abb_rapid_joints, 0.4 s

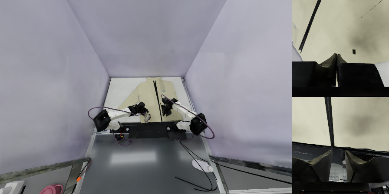R joints 31 72 47 -61 -4 28, 134 -189 85, 3 10 -99, 7 -99 -10, 29. L joints -56 78 40 -10 10 74, 200 17 86, 21 -64 -74, -64 48 -60, 0. Camera -153 16 959, 51 0 -86, -1 -100 -1
T_ROB_R: MoveAbsJ [30.6,71.8,47.4,-61.1,-4.5,27.6], vmax, fine, tool0;
T_ROB_R: g_MoveTo 29.4;
T_ROB_L: MoveAbsJ [-56.2,78.2,39.7,-10.5,10.1,74.5], vmax, fine, tool0;
T_ROB_L: g_MoveTo 0.0;

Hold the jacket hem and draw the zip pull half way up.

T_ROB_R: MoveAbsJ [42.4,64.6,40.7,-61.8,-4.5,41.7], vmax, fine, tool0;
T_ROB_R: g_MoveTo 30.0;
T_ROB_L: MoveAbsJ [-73.2,84.1,35.1,12.0,4.9,84.7], vmax, fine, tool0;
